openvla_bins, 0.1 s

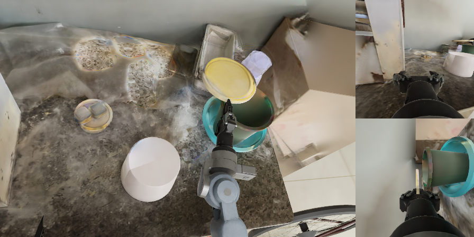R 163 -51 833, 16 -83 53, -25 49 84, 14. L -401 245 657, -3 -68 73, 97 14 18, 103. Camera 857, 25 -49 -84

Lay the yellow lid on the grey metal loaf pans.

122 116 135 128 128 128 0 128 128 128 128 128 128 255
